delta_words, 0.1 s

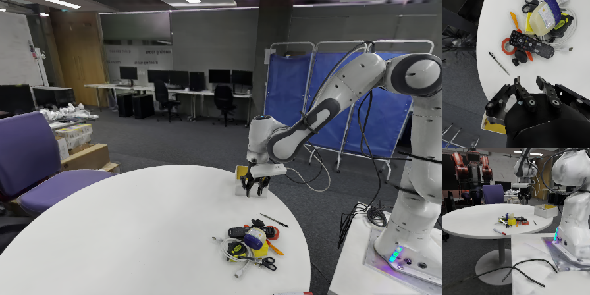R 159 523 782, 1 100 1, -97 1 -26, 47. Camera 681, 1 37 93, 100 -4 0

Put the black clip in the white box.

R right 18 down 20 near 1 cw 14 close 1
